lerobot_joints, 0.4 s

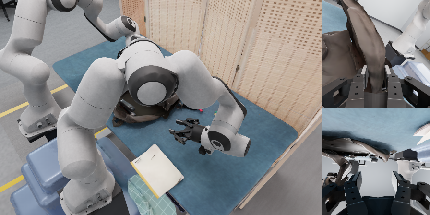R joints -22 32 -10 -119 46 85 -33, 401 -290 117, -21 92 -33, -96 -26 -9, 50. L joints 21 38 -15 -104 -41 85 69, 478 118 160, -53 -79 -30, -80 34 50, 26. Camera -67 -737 942, 44 52 -73, 76 -65 0
{"right_j1.pos": -21.7, "right_j2.pos": 31.7, "right_j3.pos": -9.9, "right_j4.pos": -119.4, "right_j5.pos": 45.8, "right_j6.pos": 85.0, "right_j7.pos": -32.9, "right_grip.pos": 59, "left_j1.pos": 20.7, "left_j2.pos": 37.6, "left_j3.pos": -15.3, "left_j4.pos": -103.7, "left_j5.pos": -40.6, "left_j6.pos": 84.8, "left_j7.pos": 69.3, "left_grip.pos": 30}

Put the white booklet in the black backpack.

{"right_j1.pos": -35.7, "right_j2.pos": 21.5, "right_j3.pos": -16.9, "right_j4.pos": -135.6, "right_j5.pos": 38.3, "right_j6.pos": 92.2, "right_j7.pos": -82.7, "right_grip.pos": 59, "left_j1.pos": 21.2, "left_j2.pos": 41.2, "left_j3.pos": -15.5, "left_j4.pos": -93.3, "left_j5.pos": -42.5, "left_j6.pos": 75.2, "left_j7.pos": 59.7, "left_grip.pos": 0}
